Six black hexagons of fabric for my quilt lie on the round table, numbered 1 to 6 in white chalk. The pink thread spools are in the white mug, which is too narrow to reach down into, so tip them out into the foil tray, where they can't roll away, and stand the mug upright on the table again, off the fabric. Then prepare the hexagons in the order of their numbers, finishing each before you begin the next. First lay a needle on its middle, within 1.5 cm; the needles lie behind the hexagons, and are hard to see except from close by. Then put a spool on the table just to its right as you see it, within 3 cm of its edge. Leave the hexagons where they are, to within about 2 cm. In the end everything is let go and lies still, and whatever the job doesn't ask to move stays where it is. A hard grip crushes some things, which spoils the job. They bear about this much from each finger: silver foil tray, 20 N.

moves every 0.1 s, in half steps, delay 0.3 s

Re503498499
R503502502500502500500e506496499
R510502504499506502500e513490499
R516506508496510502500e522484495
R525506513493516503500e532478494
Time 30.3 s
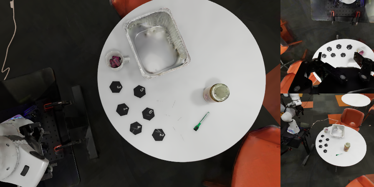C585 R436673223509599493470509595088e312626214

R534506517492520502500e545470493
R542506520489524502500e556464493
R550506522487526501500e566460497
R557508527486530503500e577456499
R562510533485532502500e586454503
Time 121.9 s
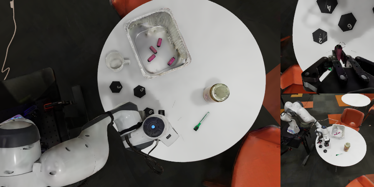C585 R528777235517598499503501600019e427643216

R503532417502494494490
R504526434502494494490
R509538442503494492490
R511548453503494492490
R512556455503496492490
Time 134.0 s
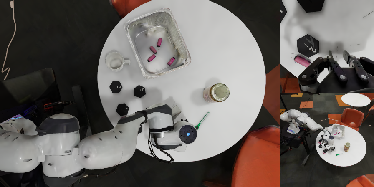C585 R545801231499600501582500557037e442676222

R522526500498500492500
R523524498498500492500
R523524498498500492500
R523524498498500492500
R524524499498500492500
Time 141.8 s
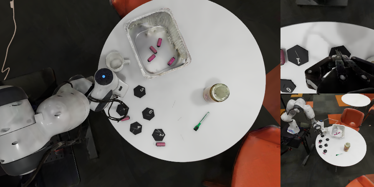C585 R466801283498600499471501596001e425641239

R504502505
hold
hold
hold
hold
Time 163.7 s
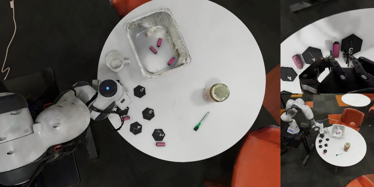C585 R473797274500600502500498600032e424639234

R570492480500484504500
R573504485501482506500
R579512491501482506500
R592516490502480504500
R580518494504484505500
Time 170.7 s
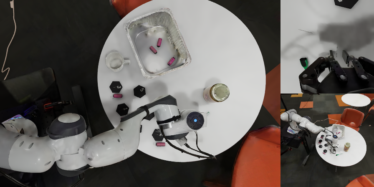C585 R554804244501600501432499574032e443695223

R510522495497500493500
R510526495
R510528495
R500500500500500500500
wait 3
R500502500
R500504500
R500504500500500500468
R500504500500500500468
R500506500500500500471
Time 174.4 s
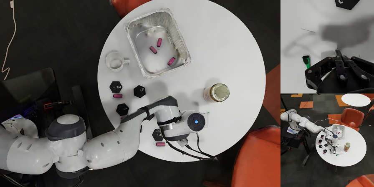C585 R554797243501600502431499572001e442688220

R394466487497480501500
R390468489498478499500
R384470488497474498500
R405468489497480498500
R402466487497478498500
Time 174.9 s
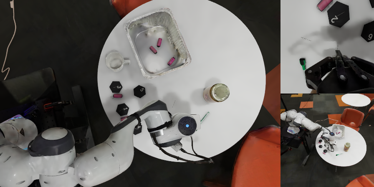C585 R540793240499600502423498564001e439670211

R399464488498478496500
R391464485496474495500
R410464488496480495500
R406464487498480496500
R403464488499478494500
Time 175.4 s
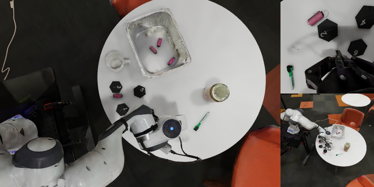C585 R525793237498600501415498553001e434660205

R394464484499474494500
R413466487499480494500
R410476488496480495500
R415484488496480495500
R414492490497480493500
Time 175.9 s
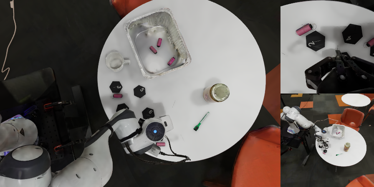C585 R512793235498600501410497544001e429652202

R431490489499484494500
R454498490499490494500
R474502493497492493500
R486506496497494493500
R493508500497496493500
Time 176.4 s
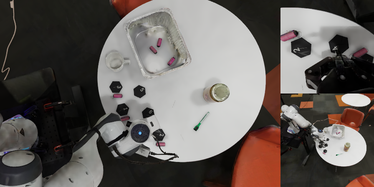C585 R498796233497600501406497534001e426648199

R498508506499498494500
R501508510499498494500
R504508509500500493500
R506510509500500493500
R507510507500500493500
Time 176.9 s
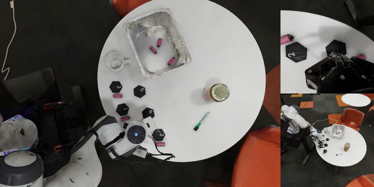C585 R495799231497600500405497532001e426648199

R509506508500502493500
R512500508498502492500
R513496509497502493500
R513492509497502493500
R513490509497504493500
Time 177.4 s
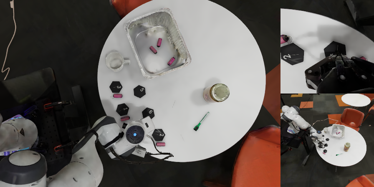C585 R494802231497600501405497531001e427650199

R512492508499504494500
R510492506499504494500
R505492503
R503494499
R499494497
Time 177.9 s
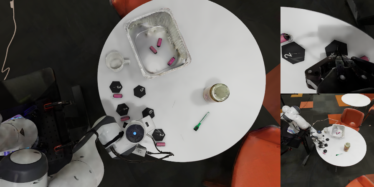C585 R496802232498600500405498531001e428650200

R498494496
R498494496
R497494498
R497494498
R496496500
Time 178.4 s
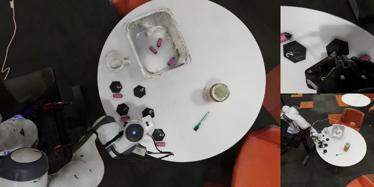C585 R496802232500600500405500532001e428650200

R494498501
R493498500
R493500500
R496500500
hold
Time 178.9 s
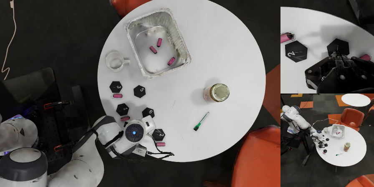C585 R497802232500600500405500532001e428650200

hold
hold
hold
R500500500500500500516
R500500500500500500516
R500500500500500500513
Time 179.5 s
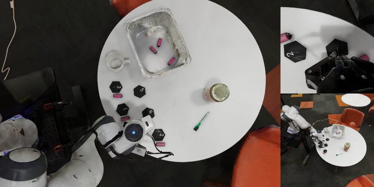C585 R496802232500600500405500532001e427649201

hold
hold
hold
hold
hold
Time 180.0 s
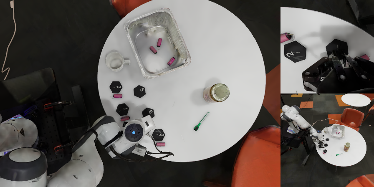C585 R496801232500600500405500532016e427649201

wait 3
R500480500
R500462500
R502428515502500501524
R503400533503500502524
R505404555505498503522
R506420568506494502513
R507440578506494502500
R503466559507494504500
R506476561507496504500
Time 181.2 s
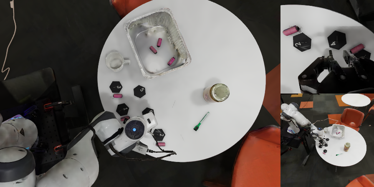C585 R500788239503600501406502534041e423642203

R514478568507496504500
R521474582508496503500
R522478566505498503500
R526476571505498503500
R530476576508500503500
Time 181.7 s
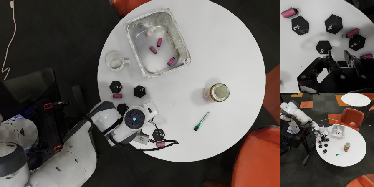C585 R500782252503600505405502531041e422640206

R533474585508500503500
R529482570508502503500
R531484574508502503500
R532484580510502504500
R535482591510500504500
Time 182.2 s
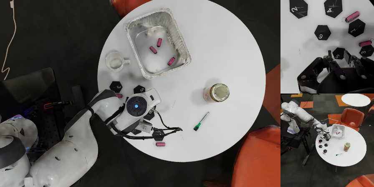C585 R503777264505600507404502529041e423639210

R531488574508500505500
R532488580508502505500
R534486584511502505500
R538484593511502505500
R531488574510502506500
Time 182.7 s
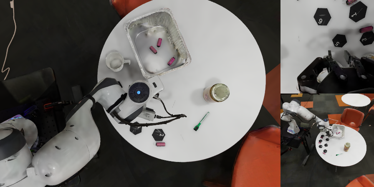C585 R507773277506599510404503528041e425640214

R532488577510502506500
R534488581511502505500
R537484590511502505500
R533490575510502506500
R533496578510502506500
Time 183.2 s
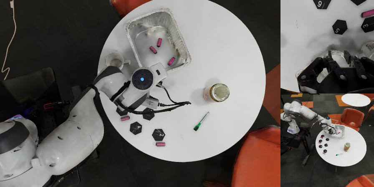C585 R511768292507599514404503528041e427643219

R534502584511502505500
R538506593511502505500
R533510575510502506500
R534522576510502506500
R537534576510502506500
